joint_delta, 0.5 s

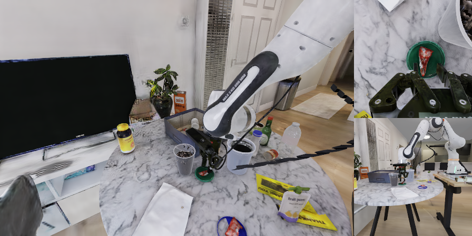R joints 13 40 -5 -112 27 153 96, 598 106 38, 0 17 -98, 93 -36 -6, 42. Camera 334 529 529, 65 -61 -45, -70 -72 -3

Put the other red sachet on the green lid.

R606321401415359404640499
